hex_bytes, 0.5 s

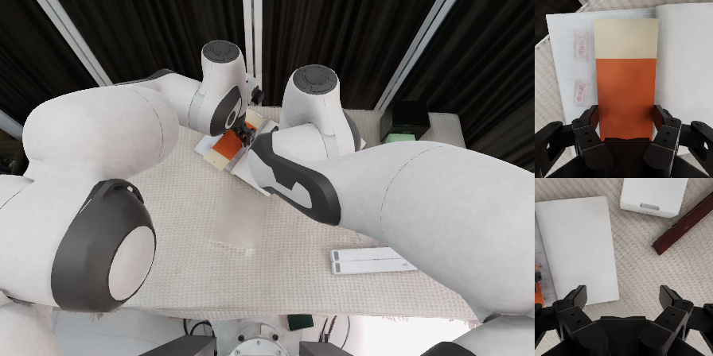R 78 724 323, -2 100 1, 77 2 -63, 85. L -73 797 439, 1 100 -1, 81 -1 -59, 63. Camera 845, 2 93 37, 100 -3 0

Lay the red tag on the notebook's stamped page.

81D6B68BE8097FD7010038666C780A8067E8794B9D
